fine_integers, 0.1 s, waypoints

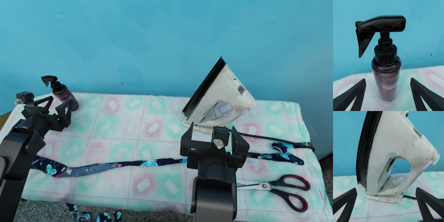R 452 -219 138, 97 -7 -22, -7 -100 -2, 90. L 562 238 74, 97 -12 -23, -12 -99 0, 69. Camera 239 -159 560, 52 10 -85, 8 -99 -7
45195,-21909,13831,24304,-1040,19389,8982,56155,23778,7415,24062,-1459,18973,6878

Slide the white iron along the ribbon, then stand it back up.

44998,-23120,11440,22096,-4768,20146,6829,46780,26846,6919,25295,-1563,17534,6348
